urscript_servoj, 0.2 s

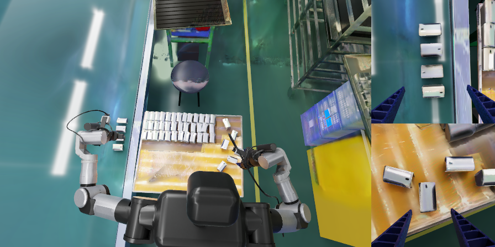R joints -7 -51 0 -119 -68 87 -134, 305 -253 87, 15 41 -90, 94 -35 0, 65. L joints -14 64 11 -87 64 82 94, 405 503 141, 38 -1 -93, -2 -100 0, 103. Camera 68 48 1319, 34 2 -94, 4 -100 -1
servoj([-0.1256, -0.8875, 0.0052, -2.0768, -1.1947, 1.5260, -2.3315]) # right
rq_move(95) # right
servoj([-0.2417, 1.1252, 0.1996, -1.5117, 1.1151, 1.4255, 1.6413]) # left
rq_move(0) # left

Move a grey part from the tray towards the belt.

servoj([-0.1324, -0.8928, 0.0191, -2.0691, -1.1949, 1.5323, -2.3522]) # right
rq_move(97) # right
servoj([-0.2777, 1.1307, 0.1752, -1.4701, 1.1111, 1.4366, 1.6499]) # left
